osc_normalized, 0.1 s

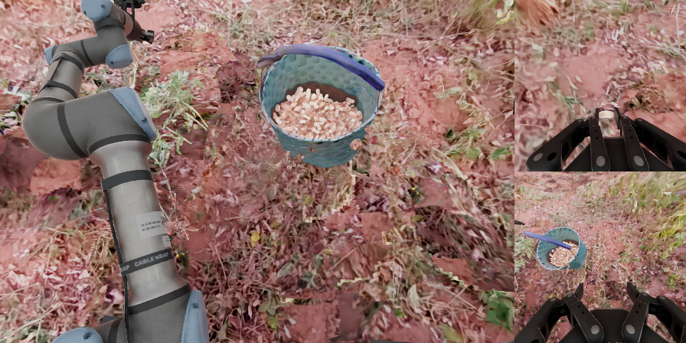R 373 -360 485, 51 2 -86, 2 -100 -1, 88. L 1010 525 73, 59 -1 -81, -7 -100 -4, 33. Camera 75 6 813, 47 6 -88, 8 -100 -3

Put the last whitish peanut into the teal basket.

[0.000, 0.000, 0.000, 0.000, 0.000, 0.000, -1.00, -0.003, -0.130, 0.043, 0.007, 0.039, -0.057, 0.27]
